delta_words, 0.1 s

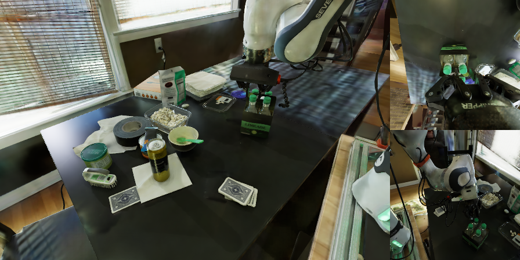R 206 348 673, 14 94 31, -92 0 40, 42. Camera 526, -2 60 80, 100 4 0

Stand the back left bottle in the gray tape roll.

R right 1 down 10 away 3 tipaway 0 close 1
